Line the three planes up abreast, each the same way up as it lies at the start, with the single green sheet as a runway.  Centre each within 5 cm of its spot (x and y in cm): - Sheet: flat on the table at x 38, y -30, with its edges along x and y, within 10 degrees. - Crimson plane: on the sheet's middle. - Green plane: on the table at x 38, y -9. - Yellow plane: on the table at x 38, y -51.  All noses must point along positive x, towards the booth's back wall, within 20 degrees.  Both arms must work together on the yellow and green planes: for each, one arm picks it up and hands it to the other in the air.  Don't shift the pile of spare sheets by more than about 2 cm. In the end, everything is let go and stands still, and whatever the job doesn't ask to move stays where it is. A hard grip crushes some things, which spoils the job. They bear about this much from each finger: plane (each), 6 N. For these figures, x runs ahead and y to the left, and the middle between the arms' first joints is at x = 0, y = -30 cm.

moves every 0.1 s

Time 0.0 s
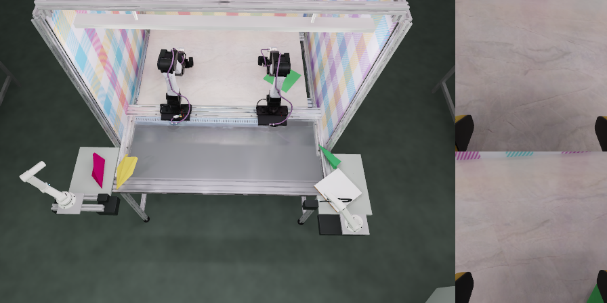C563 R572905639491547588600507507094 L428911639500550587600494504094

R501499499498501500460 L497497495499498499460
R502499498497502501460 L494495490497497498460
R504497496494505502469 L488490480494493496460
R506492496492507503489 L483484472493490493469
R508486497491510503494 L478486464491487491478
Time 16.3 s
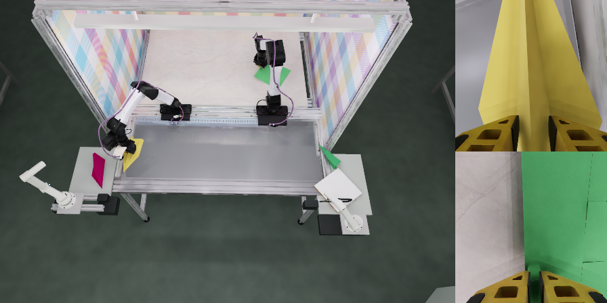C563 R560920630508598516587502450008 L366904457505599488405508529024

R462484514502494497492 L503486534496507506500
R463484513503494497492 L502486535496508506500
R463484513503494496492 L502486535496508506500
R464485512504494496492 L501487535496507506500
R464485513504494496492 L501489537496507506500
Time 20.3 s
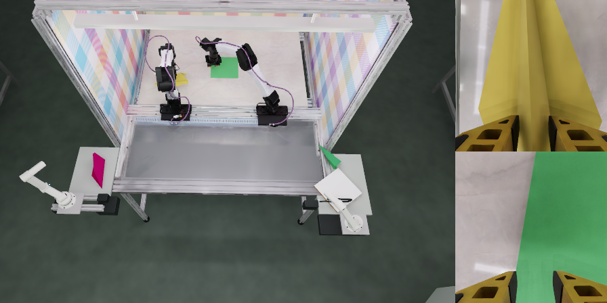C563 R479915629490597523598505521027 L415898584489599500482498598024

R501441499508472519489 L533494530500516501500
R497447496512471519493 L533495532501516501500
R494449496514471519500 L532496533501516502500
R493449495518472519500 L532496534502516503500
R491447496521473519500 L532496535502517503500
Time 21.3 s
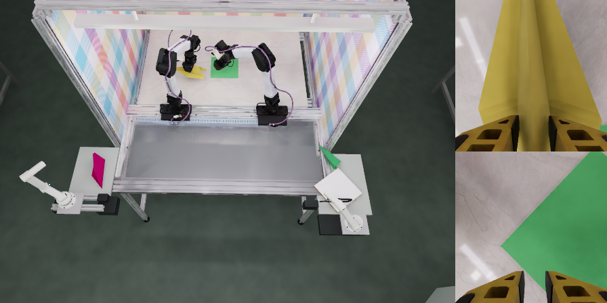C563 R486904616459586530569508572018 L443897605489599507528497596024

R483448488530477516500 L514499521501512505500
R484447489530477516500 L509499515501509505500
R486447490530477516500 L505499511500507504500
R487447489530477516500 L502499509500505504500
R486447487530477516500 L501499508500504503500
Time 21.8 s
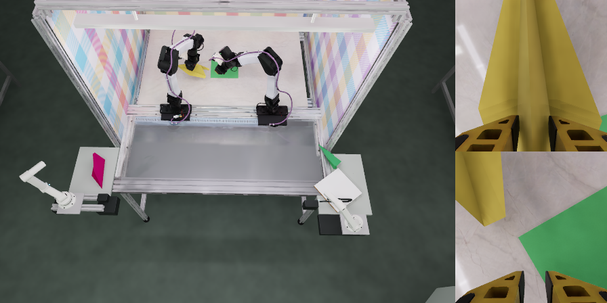C563 R486900608446576537549493587018 L446897607488599508535497594024

R484448486529476516500 L500499507500504503500
R483449487528477516500 L500499507500503503500
R484451491524481515500 L500499507500503503500
R483453493522483515500 L500500505500503503500
R483455494520484514500 L500500502499502502500
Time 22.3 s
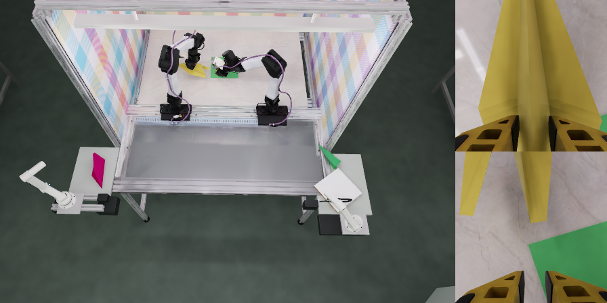C563 R484897602435566537530477593018 L447897609486599509537497593024

R484457494518486514500
R484459496516488513500
R483460498515490513500 L499500498
R482462500514491513500 L498501497
R484465500512493513500 L499501497
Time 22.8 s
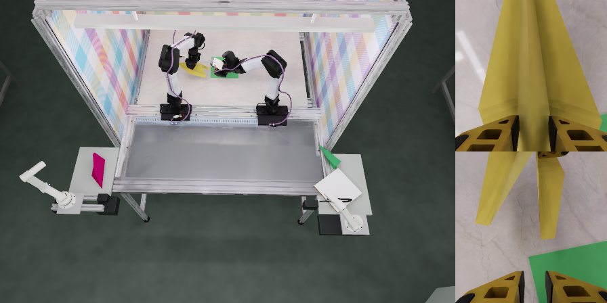C563 R481895601430561537523470593018 L447897610486599510538497592024

R486469500510494511500 L499500497
R489472500508495510500 L499500497
R490473500507495509500 L499501497
R491474500507496509500 L499501498
R491474500507496509500
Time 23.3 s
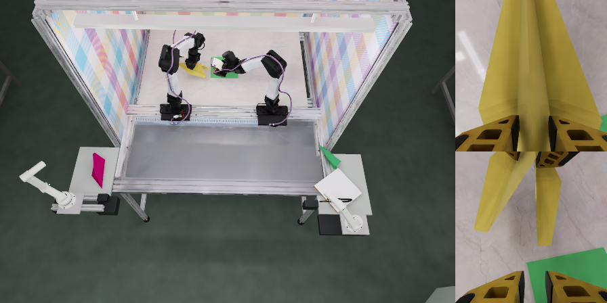C563 R480894601428559538522468592018 L446897609485599509538497592024

R491474500507496509500
R492476500506496508500
R495480499505497507500
R497483499503498505500
R499487500502499503500
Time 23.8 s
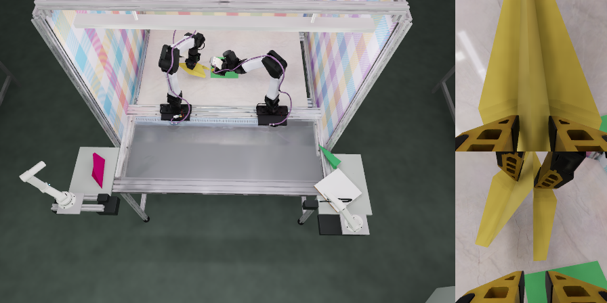C563 R478890601424553537520465591018 L446897609485599509538497592024

R500491500
R500496501
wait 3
R495501503
R490503504499501501500
R482507507
R476510509
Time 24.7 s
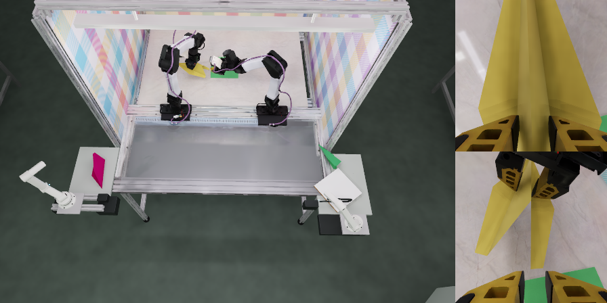C563 R476888602422551537520464591018 L446897609485599509538497592024

R479511509
R483512509
R485510510499503501500
R486509509499503501500
R488510509498503501500
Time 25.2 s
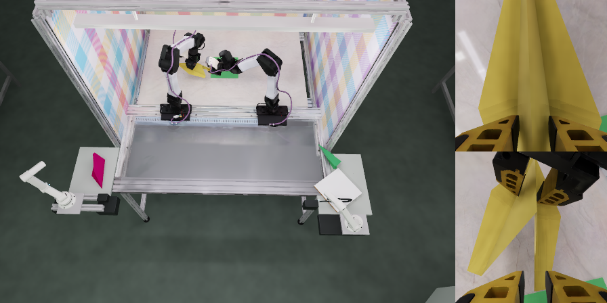C563 R471892603422551536519464591018 L446897609485599509538498592024

R490510508498503501500
R490510509498503501500
R490511509498503500500
R490512509498503500500
R492511508498503501500
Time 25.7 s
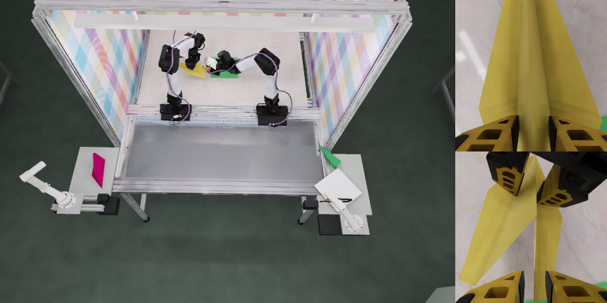C563 R469894604422551536519464591018 L446897609485599508538498592024

R494510507498503501500
R495508506498503500500
R496508506498503500500
R496509505498503500500
R496509505498503500500
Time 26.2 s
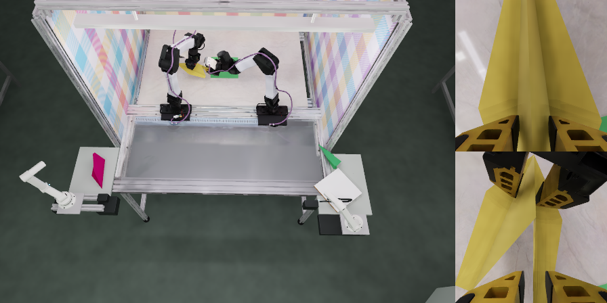C563 R468895605421550536519464591018 L446897609485599508538498592024

R497508505498503499500
R498503504
R499499503
hold
R502502500
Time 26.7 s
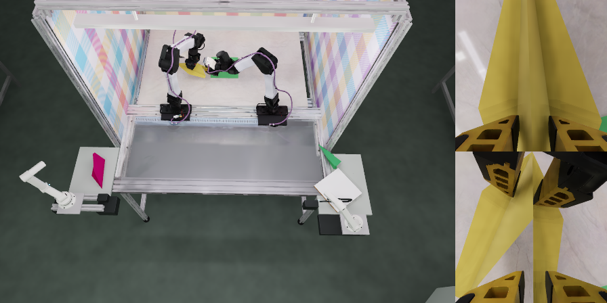C563 R467895606422550536521466592018 L446897609485599508538498592024

R501502500
R501502500
R501502499
R501502499
R501502499
R501502499
R501502500
R501502500
R501502500
R501502499
R501502499
R501502500
R501502500
R501502499
R501502499
R501502500
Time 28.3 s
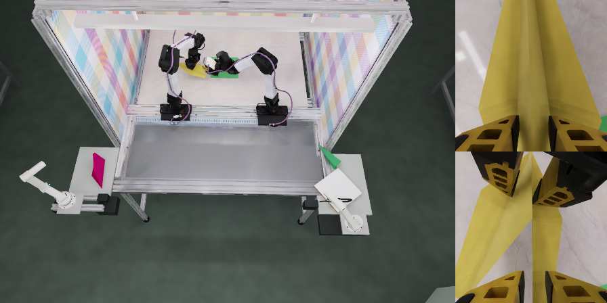C563 R467895606422551537521466591018 L446897609485599508538498592024

R501502500500500500487
R501501500500500500487
hold
hold
hold
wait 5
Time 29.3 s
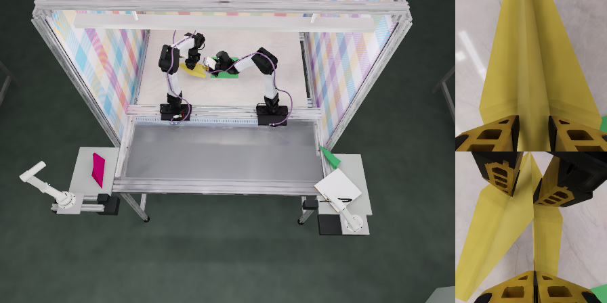C563 R467896606422551537521466591002 L446897609485599508538498592024

L500499500501500500524
L500499500501500500524
L501497500500500500513
L501493501
L501487502
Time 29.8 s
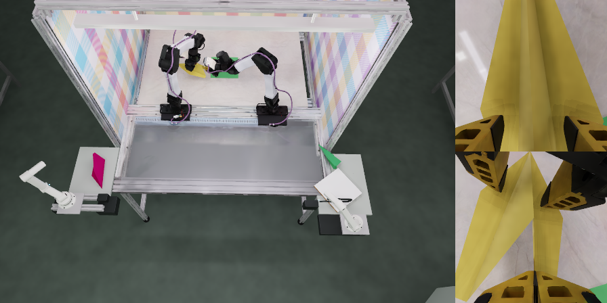C563 R467896606422551537521466592002 L446898609485599508538499592047

L501481502
R506500501500501500500 L500475503
R512499501500503500500 L499473503502500499500
R524496503499507501500 L495473502
R532487506500511503500 L492473501
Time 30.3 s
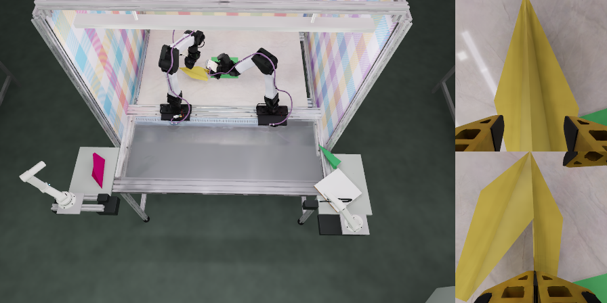C563 R472901604425556536521468592002 L446892609485599507538499593047

R539475511502515505500 L488473501503500499500
R540468514503518507500 L485473501503500498500
R542468514504519507500 L483474500504501498500
R544473514503520506500 L483474501504501498500
R545477515503521506500 L482476501504502498500
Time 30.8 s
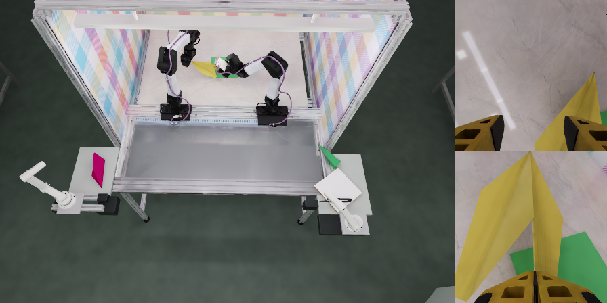C563 R488896606432552551539466586002 L440887609486599508535498593047

R546477515503522506500 L482478501504502498500
R547480515503522505500 L481479501505502498500
R548481514503522505500 L481480500505503499500
R549485514502523505500 L481482499505503499500
R551489513502524504500 L480485497504503499500
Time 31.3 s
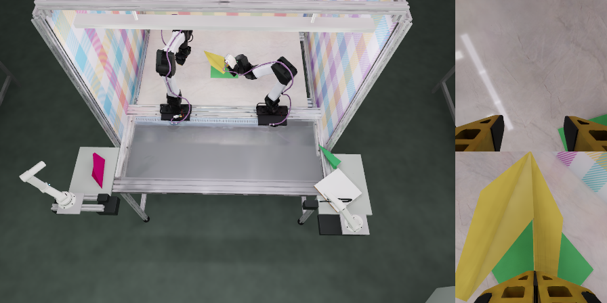C563 R505890610444546568559465573002 L433882609487599511535494594047

R552493513501524503500 L480488496503503499500
R552495512501524503500 L480491494503503499500
R553498512500524503500 L481494491502504500500
R552501511499524503500 L481496490502504500500
R552506511498523503500 L482496491502504500500
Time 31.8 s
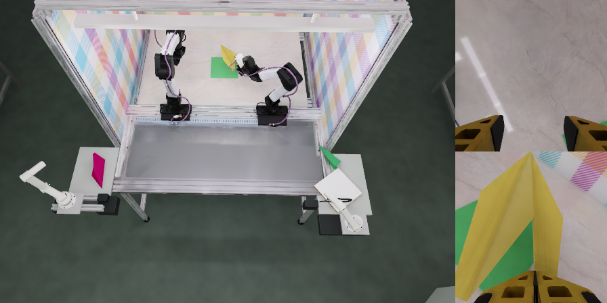C563 R523891613462544581577466554002 L424881606487598512535493594047

R551509510498523502500 L482497491503504500500
R549513508497522502500 L483498490503504500500
R547514507497521502500 L484499490503504500500
R545517506496521502500 L485499491503505499500
R544518506496520503500 L486500492504505499500
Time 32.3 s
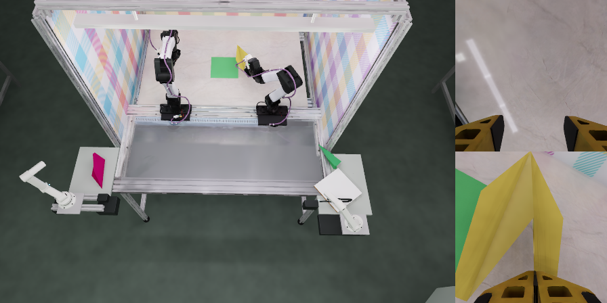C563 R540898616483549585588469535002 L418882600488599511535494593047

R541520505496519503500 L487501492504505499500
R539524504496519503500 L488502492504506500500
R534527503497517503500 L488502494505506500500
R531525504498516504500 L487502495505505500500
R525520505501513504500 L487502495505505499500
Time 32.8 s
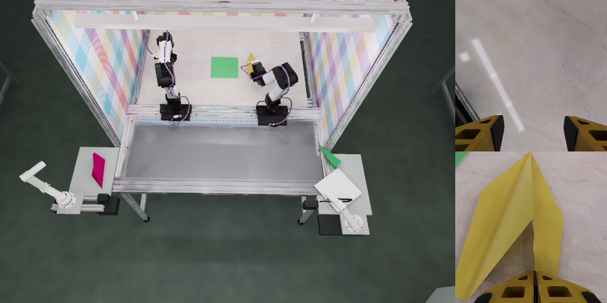C563 R555913614500560580593471521002 L412885594489599509537496593047

R518515507503511505500 L487502495506505499500
R511509507505508505500 L488502495506506499500
R507505507506506505500 L488502495506506500500
R505499506506505504500 L487501496507506500500
R504499504505504503500 L486502496507506500500
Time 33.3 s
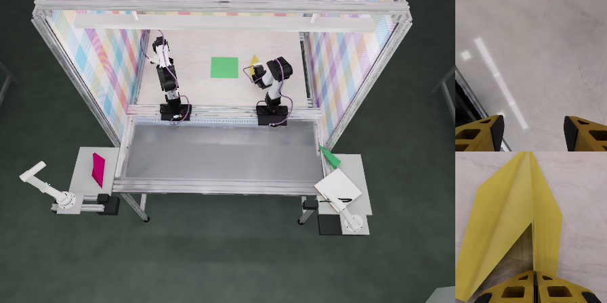C563 R558919615503558581595473515002 L408887587492599509539495592047

R504499501503503502500 L486501498507506500500
R504499501502503501500 L488500500507506501500
R505499500501503501516 L490499503507506501500
R505499501500503500516 L491498504507505501500
R504497499500503500510 L493497506507504502500
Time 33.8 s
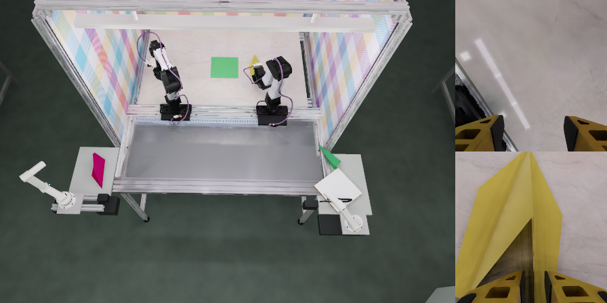C563 R558919615503557582595474514017 L404889583493599510541493591047

R503495498501503501500 L494496507506504502500
R502490491 L496496509506503502500
R502484484 L496496509506503502500
R502479479 L496496509506502502500
R503481477498503498500 L496496509506502502500
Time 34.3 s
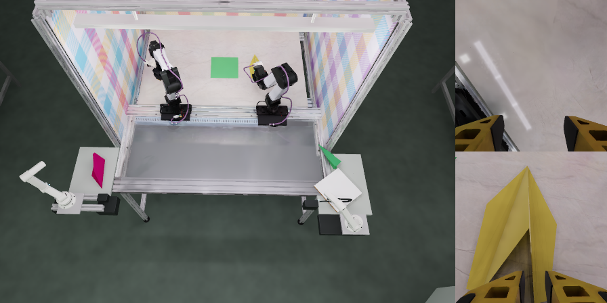C563 R557911612501552585597477513017 L403889584493599512543492590047

R506491478495503496500 L496496508505501502500
R508496481493503495500 L497497506504501501500
R508495487493503495500 L499498504
R506489491496503497500 L499499502
R503485495498503498500
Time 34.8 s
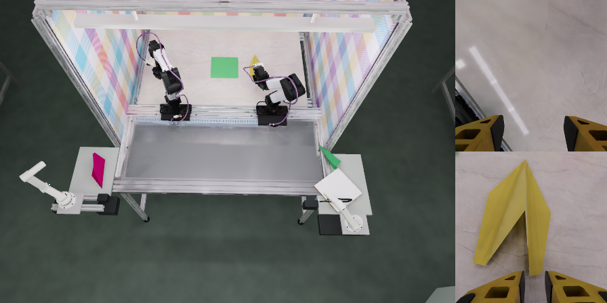C563 R558909606503556583596475513017 L403888586492598516544489589047

R502484496
R502485497
R502483498
R502483499
R501484500
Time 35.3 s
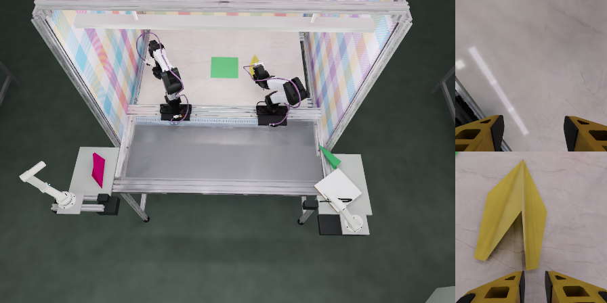C563 R559907605505558582596474513017 L403888586492598516544489589047

R501486500
R501487501
R500487501
R499486502
R499486503503501501500
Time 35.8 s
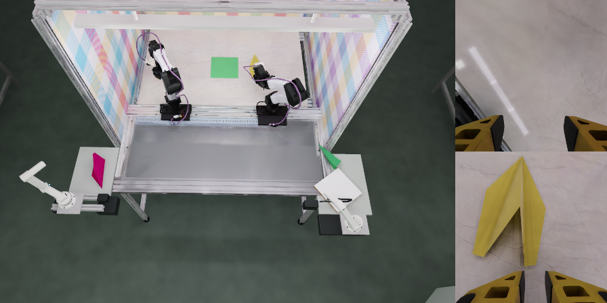C563 R559906604505559581596474513017 L403888586492598516544489589047

R499486503503501501500
R499488503503501501500
R500493502
R500499500
hold
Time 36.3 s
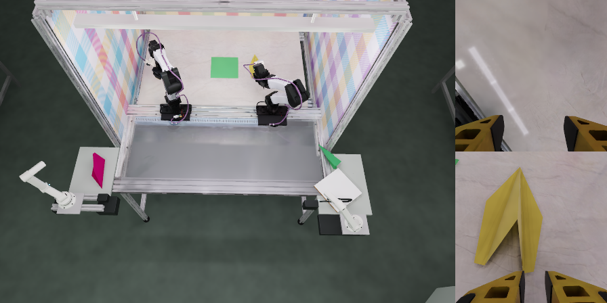C563 R559903605506556582596474511017 L403888586492598516544489589047

hold
hold
hold
R504499497498502502540 L498500494499497500508
R509498494496504504540 L496500488499495499508
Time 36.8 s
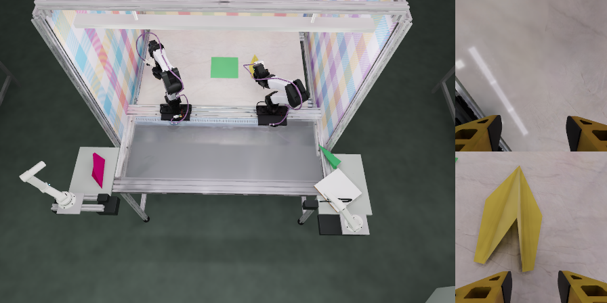C563 R559903605506557582596474511046 L402888585492598517543488590053

R519497488491508507540 L492501476499490499500
R526497482487510510537 L489502467499488498500
R531501475482512512527 L489503459498486497500
R530507468478511513509 L490503457497486496500
R527511463475511514500 L492504456497487496500
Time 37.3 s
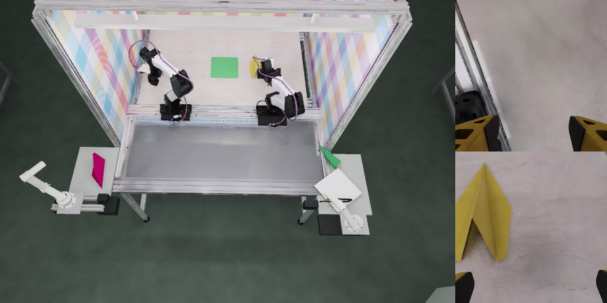C563 R572896600514565575599487493093 L394887573487598517520486597055

R524511461474511515500 L494504456497487496500
R521510459475511516500 L495504457497488496500
R519507459477511516500 L496504458497488496500
R516506458479511516500 L495504459497488496500
R514505459481511516500 L495504460498488497500
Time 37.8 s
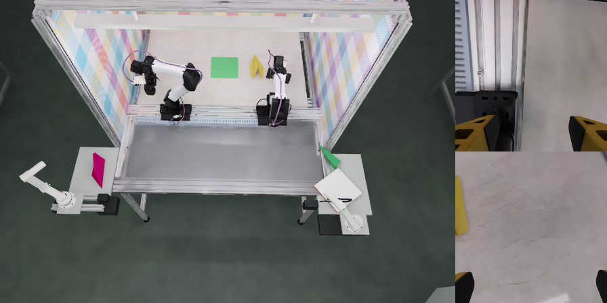C563 R587895587520582554594499466093 L387888554483598510491488599055

R513505459482511515500 L495504461499489497500
R512505459482511515500 L494504462500489497500
R510506459483511515500 L493505463501489498500
R508505459484511515500 L491504464501490499500
R506505459486510515500 L488503464502490500500
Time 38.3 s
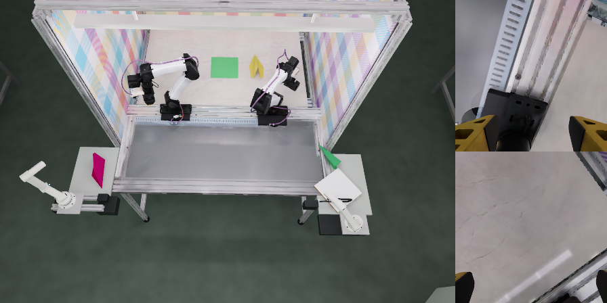C563 R598894571523592531579501439093 L385889537483598505466489593055

R505504460488510515500 L484501462502490502500
R504504461490510515500 L481499460502490504500
R503504462492510515500 L479496458502490506500
R502504464495509515500 L477494457502490508500
R502503465497509514500 L477493456502489509500
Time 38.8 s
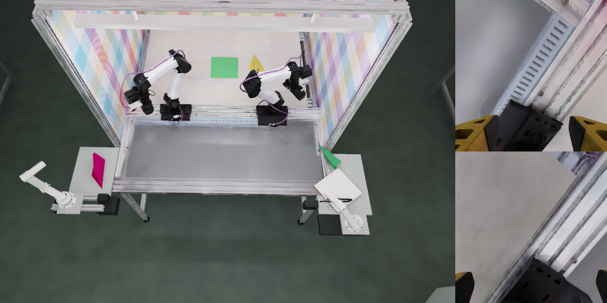C563 R606894553518598511557499418093 L382891521483598506446486583055

R502504466499508513500 L477493456502489510500
R503503468501507511500 L477494455503489510500
R503504468502507509500 L477494454503489510500
R503504469503506507500 L477494453503489511500
R504504468504506506500 L477494453503489511500
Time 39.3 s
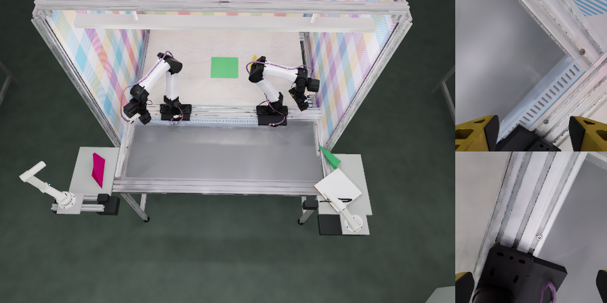C563 R610895535509600503536500407093 L377891504474596507432477570055

R506504467504506504500 L477495453504489511500
R508503466503507502500 L476496453504489511500
R509503465502507501500 L475496453504488510500
R510503463502508499500 L475497454504487510500
R510503460501509499500 L474496453504486510500
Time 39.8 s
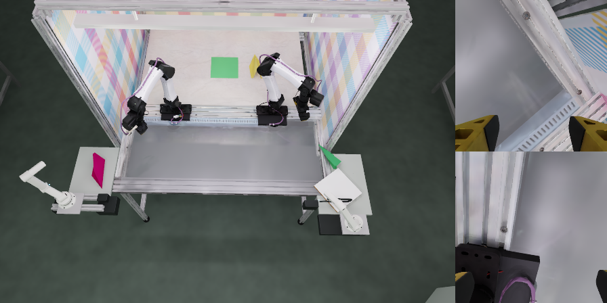C563 R612896519504600503518502402093 L371891487465593507425468558055

R509504459502509500500 L473497453504485509500
R510504459501510500500 L472498453504485508500
R510505459501511500500 L470498455504484507500
R510505459501512500500 L469499456504484506500
R510506459502513500500 L468499457504484505500
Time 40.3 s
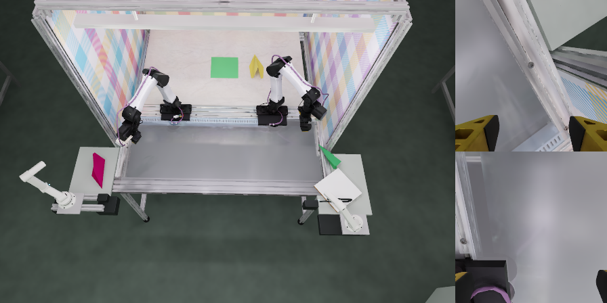C563 R615896501503600502499502400093 L363891470459591503418462543055

R511506458502514500500 L466500457504484505500
R512508459503515499500 L463502460504484504500
R512508460503517499500 L460503463503484503500
R513509461504518499500 L457503466503485502500
R514509461504518499500 L455504468502486501500
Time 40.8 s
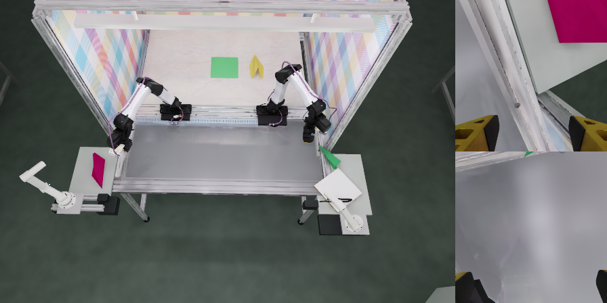C563 R620898483503600501480501402093 L351890455456590497413458527055

R515510462505519499500 L456505468501485500500
R516511463505519499500 L458508470501484498500
R517511465506520498500 L458510471501484498500
R517512467507520498500 L458511473501484497500
R518512469509521498500 L460513476501484497500
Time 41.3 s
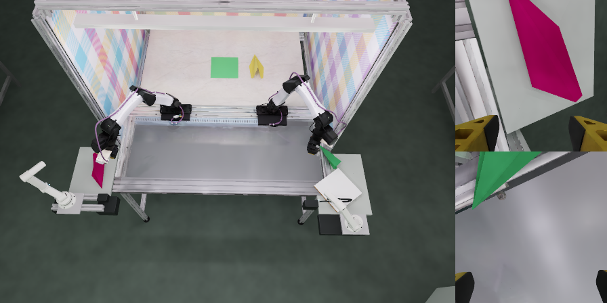C563 R628899464506600498459500409093 L334889443455588487411457515055

R518512472511521498500 L461514478501483497500
R520512478513522498500 L465515482500484497500
R520513483515523497500 L469516484500485498500
R525513490516523497500 L476517489500487498500
R528514495516524497500 L481517491500488498500
